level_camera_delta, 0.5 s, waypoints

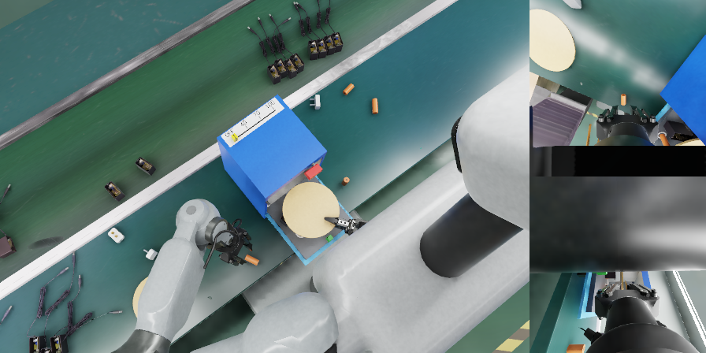R 178 1103 211, -96 -1 29, 1 -100 0, 15. L -33 1173 125, 31 94 -15, 44 0 90, 35. Camera 1242, 1 96 28, 100 -1 0

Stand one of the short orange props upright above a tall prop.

R520502494499501498499 L502522498500500500501
